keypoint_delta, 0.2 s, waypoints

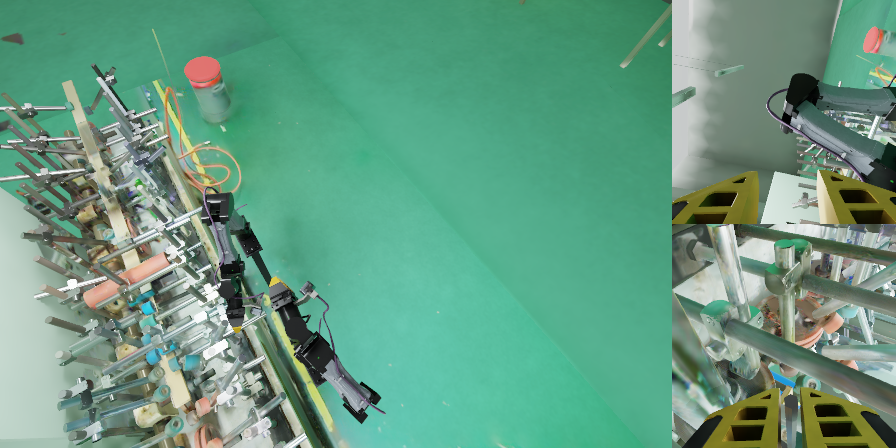R -372 1293 255, 10 48 -87, 26 -86 -44, 6. L -179 967 331, -42 -7 91, 14 98 14, 25. Camera 2270, 0 88 48, 100 0 0

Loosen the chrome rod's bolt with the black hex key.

R475501512534494501534503508 L500500500501504501500495499
